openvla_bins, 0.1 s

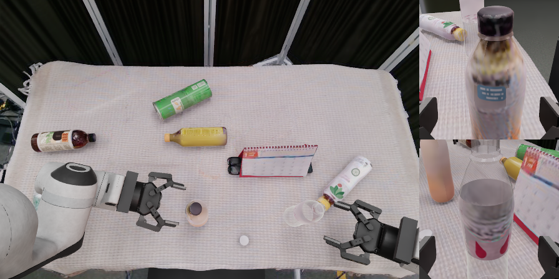R 312 209 681, -84 -24 49, 43 -84 34, 85. L -79 175 705, 92 27 30, -17 93 -34, 85. Camera 867, 1 -36 -93

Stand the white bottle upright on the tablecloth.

128 128 128 128 128 128 254 129 128 128 129 128 128 254
